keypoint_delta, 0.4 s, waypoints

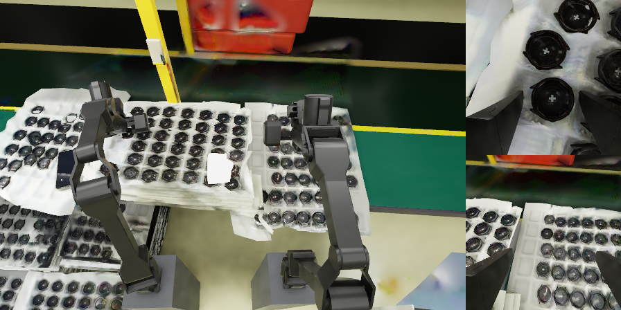R 172 580 449, -4 65 76, 100 2 4, 86. L -373 751 565, -8 90 44, 98 -1 18, 55. Camera 848, 1 85 53, 100 -1 0

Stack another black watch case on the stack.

R500500500 L500509499500500502500500502
